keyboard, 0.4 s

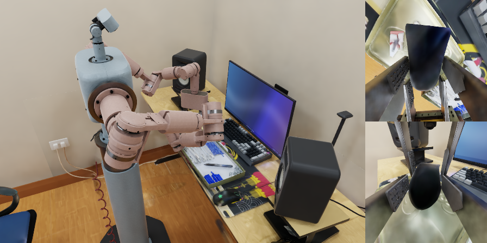R 51 853 1220, 21 26 94, 98 1 -22, 56. L 66 851 1261, 1 100 1, 95 0 -31, 58. Camera 953, 0 56 83, 100 0 0

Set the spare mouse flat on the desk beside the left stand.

R> r1 w1 z19 L> x12
